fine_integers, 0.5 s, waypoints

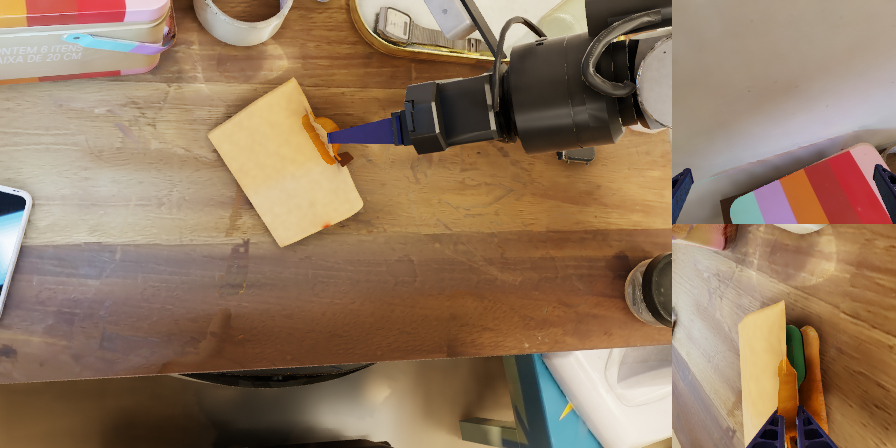R 334 12 36, 6 77 -63, 32 -62 -72, 9. L 439 313 322, 79 -23 -57, -28 -96 0, 103. Camera 141 211 699, 16 -27 -95, -5 -96 27
33449,1171,3557,-22423,-3359,-2452,892,43927,31281,32245,26496,-3722,13774,10340

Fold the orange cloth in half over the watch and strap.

33480,1268,3612,-22398,-3380,-2523,2036,43927,31281,32245,26496,-3722,13774,10340
